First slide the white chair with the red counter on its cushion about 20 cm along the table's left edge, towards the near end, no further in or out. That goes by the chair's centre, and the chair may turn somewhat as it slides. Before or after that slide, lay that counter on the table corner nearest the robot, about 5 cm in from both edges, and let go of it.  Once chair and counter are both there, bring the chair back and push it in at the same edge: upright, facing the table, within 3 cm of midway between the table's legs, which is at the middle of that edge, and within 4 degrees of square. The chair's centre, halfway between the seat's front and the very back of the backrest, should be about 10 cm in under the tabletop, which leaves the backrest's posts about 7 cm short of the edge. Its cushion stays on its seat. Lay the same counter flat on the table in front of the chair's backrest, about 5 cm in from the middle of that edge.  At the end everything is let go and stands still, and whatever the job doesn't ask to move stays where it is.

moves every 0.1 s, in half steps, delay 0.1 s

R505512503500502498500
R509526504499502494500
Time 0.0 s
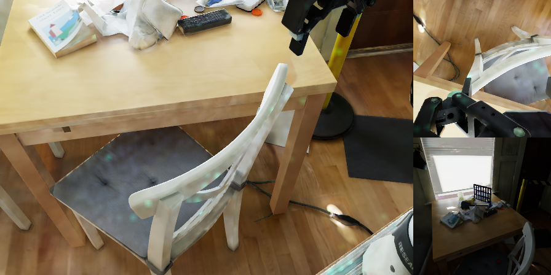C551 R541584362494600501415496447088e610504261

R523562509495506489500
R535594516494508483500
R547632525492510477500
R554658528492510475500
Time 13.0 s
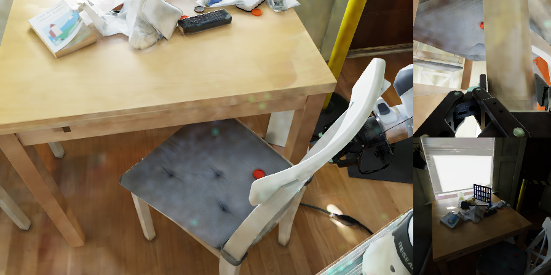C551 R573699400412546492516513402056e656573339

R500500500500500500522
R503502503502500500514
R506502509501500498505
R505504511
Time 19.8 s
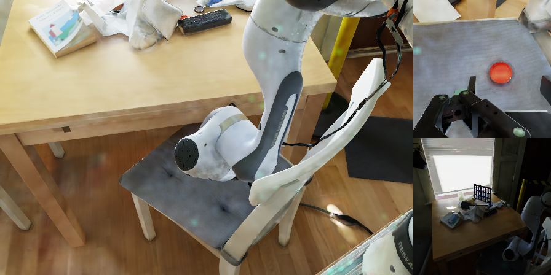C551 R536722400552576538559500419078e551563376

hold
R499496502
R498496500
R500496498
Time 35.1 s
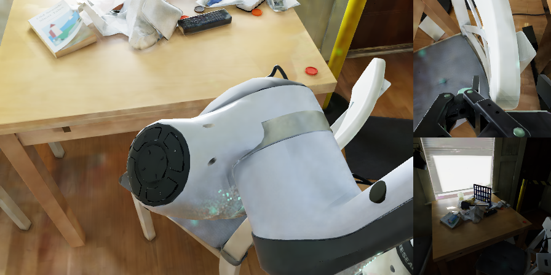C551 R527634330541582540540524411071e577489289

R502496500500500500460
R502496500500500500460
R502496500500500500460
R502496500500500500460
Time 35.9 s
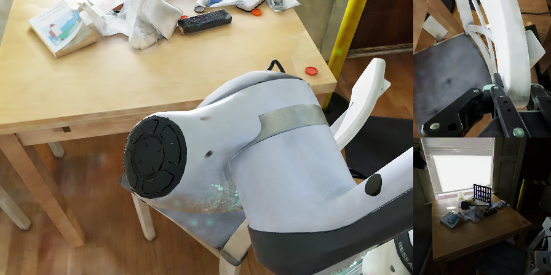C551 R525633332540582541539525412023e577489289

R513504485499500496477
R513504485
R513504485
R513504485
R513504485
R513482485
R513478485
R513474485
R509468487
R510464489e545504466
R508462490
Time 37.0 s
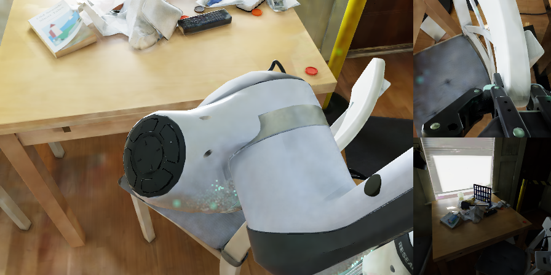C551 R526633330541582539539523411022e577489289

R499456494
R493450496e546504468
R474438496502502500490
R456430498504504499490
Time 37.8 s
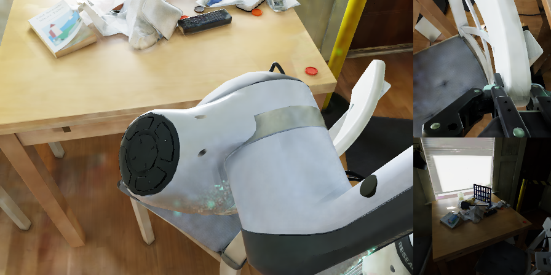C551 R526633329543582538538522410022e577489290

R387404503506516500490e473500525
R387400503506516500490e477500522
R397406509507512502490
R399402517510512500490
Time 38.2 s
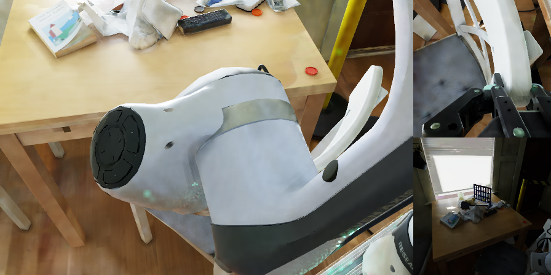C551 R521633327544583534534520408022e572489295

R399398517511512501490
R399396517511512501490
R390404521513512501490
R390414523514512499490
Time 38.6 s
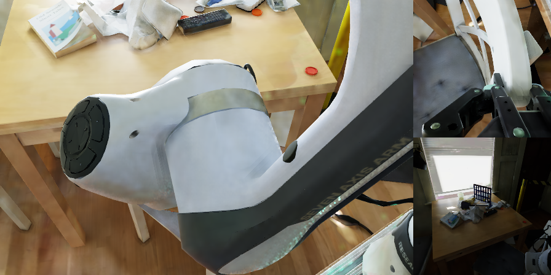C551 R513631325545584530528518406022e566490300

R388424524514512497490
R376416533516516496490
R390420538514514497490
R392426539514514497490
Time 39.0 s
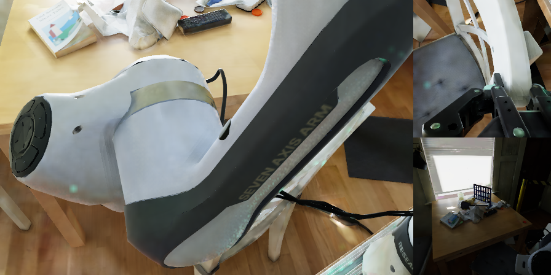C551 R504632324547584528523519404022e559492308

R397430540514514497490
R395434542514514497490
R391436543514516497490
R390436546512516497490
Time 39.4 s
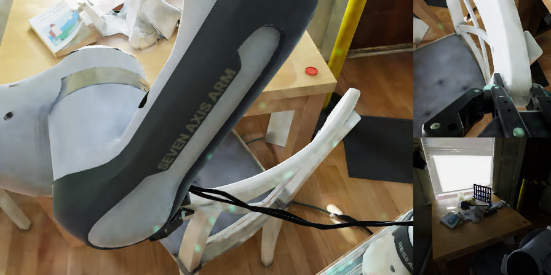C551 R492632324550583524515519403022e549498317

R386436549512518497490
R385442551512518497490
R372438556512520499490e432554523
R371432555512520499490e435550522
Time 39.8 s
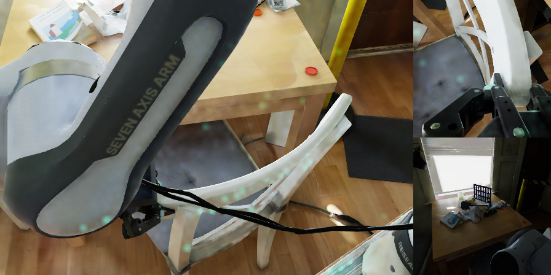C551 R484632324553582521510519402022e542503323

R383434554511516501490
R396436555510514500490
R408432554512514499490
R405434559512514497490
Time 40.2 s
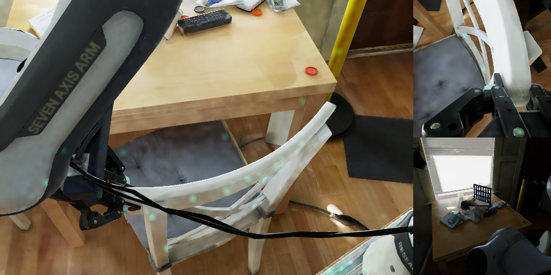C551 R471632326554583517502519402022e534510327

R398436560512516499490
R398436562510516500490
R406438560510516500490
R418438560510514500490
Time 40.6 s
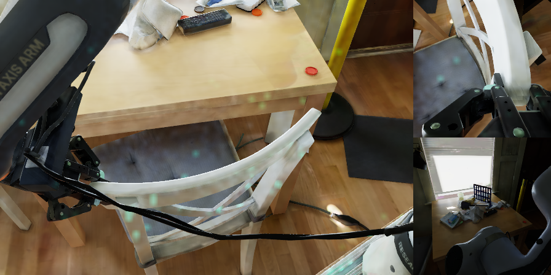C551 R458632329555582513493519402022e526519329

R441436554510510500490
R451430551510508500490
R457428550510506500490
R461426549510506500490
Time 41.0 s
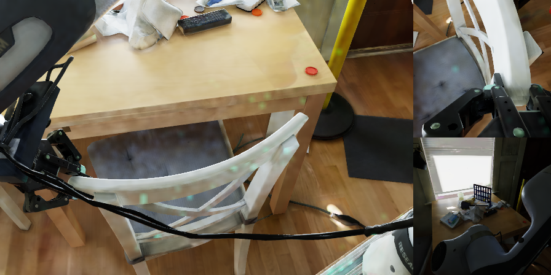C551 R452632331556582510489519402022e522525329

R463428548510504500490
R466426547510504500490
R472428546510504500490
R474430546510502500490
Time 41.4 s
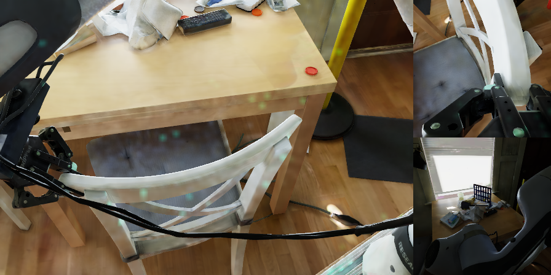C551 R449632332556582509487519403022e519528329

R474426546510504500490
R478426545510502498490
R484426543510502498490
R487426540510500500490
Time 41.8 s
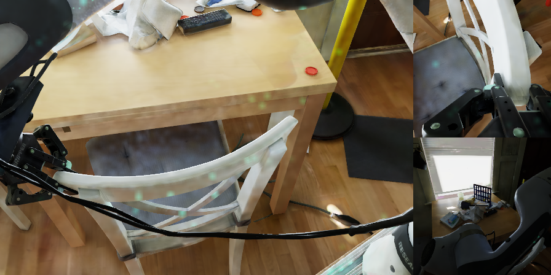C551 R446632333557582508485519403022e517531329

R491426539510500500490
R493426539510498500490
R500500500500500500490
R500500500
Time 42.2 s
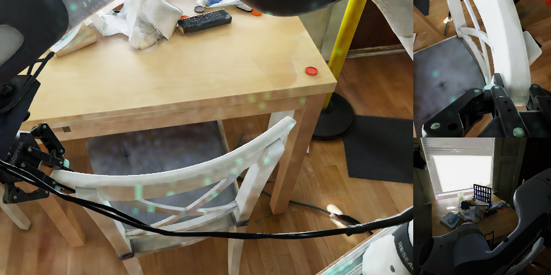C551 R445632333556583507484520403022e517532329

R506498499
R506498499
R506498499
R506498499
R506498499
R506498499
R506498499
R506498499
R506498499
R506498499
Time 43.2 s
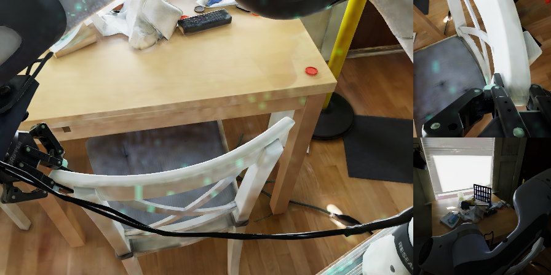C551 R444632333556582508484520403022e517532329

R506498499
R506498499
R506498499
R506498499500500500529
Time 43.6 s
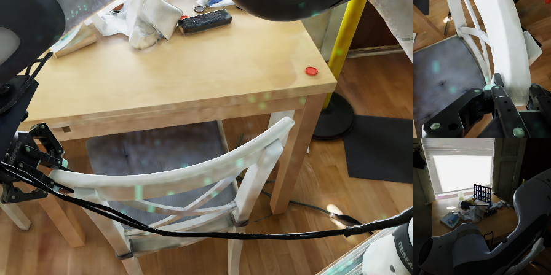C551 R444632333556582508484520403022e517532328

R506498499500500500529
R506498499500500500529
R501504504500500502519
R501512506500500502509
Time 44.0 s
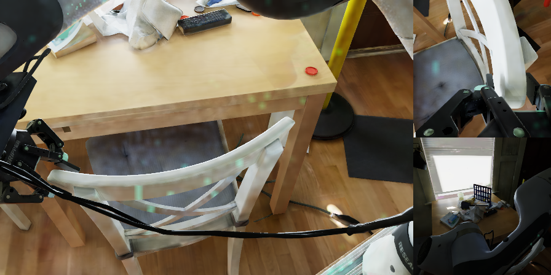C551 R445630332557582507485519403050e517531328

R502518508
R501518506
R498514507
R493512504
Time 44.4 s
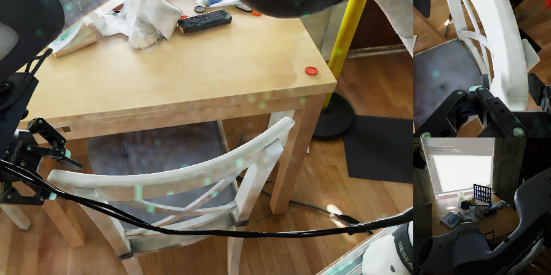C551 R446631333557582507485519403050e517531328

R493508504
R494504501
R496502499
R491492498
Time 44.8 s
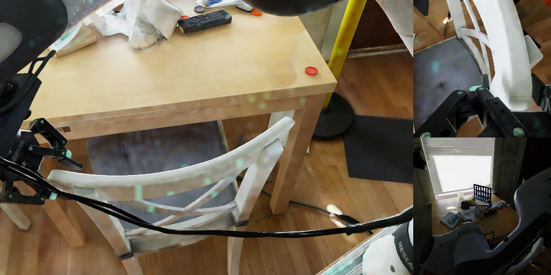C551 R446632333556582507484519403050e517531328

R485484498
R460468496502496500500
R436452493500494500500
R414502494498478500500
R402566495496464499500
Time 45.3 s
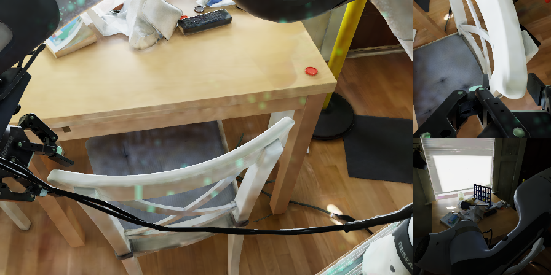C551 R441628333554583509486519403050e515533327

R404632495493454498500
R410672495492448494500
R417690490490442494500
R419688487491438496500
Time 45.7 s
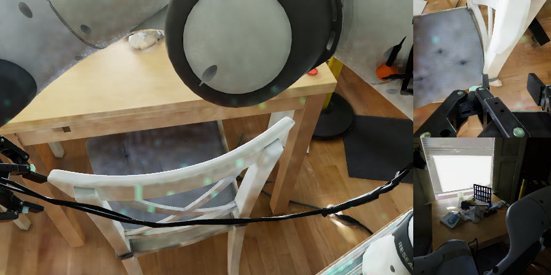C551 R429643332551584519511516402050e508549320

R430678476489430497500
R441666469489422497500
R464650462491418496500
R484636461492414494500
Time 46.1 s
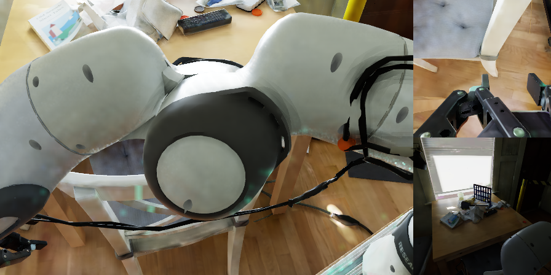C551 R420671326542585531547509412050e503570311

R517626467496412491500
R547620472499412486500
R586620489506414482500e500442506
R614616505510418481500e499436504
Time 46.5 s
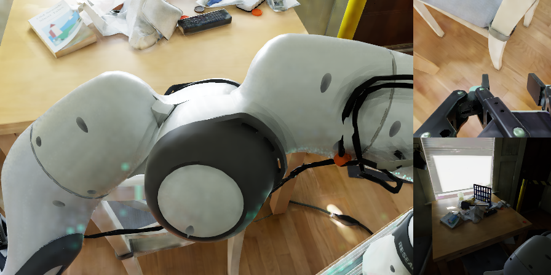C551 R421696318526585545584504445050e503574309

R637604530516428482500
R647592544520438483500
R648580556521450485500
R642574559522458488500
